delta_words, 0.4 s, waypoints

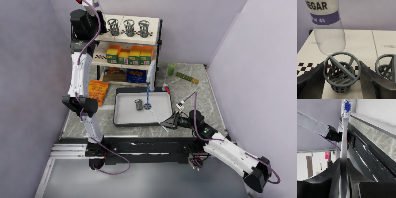R 98 704 250, -91 25 34, 31 94 13, 12. L -260 370 697, 3 -5 100, 100 0 -3, 57. Camera 864, 2 86 51, 100 -2 0

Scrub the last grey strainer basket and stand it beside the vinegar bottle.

R right 0 close 12 L left 5 down 4 near 3 tipaway 1 ccw 1 close 41
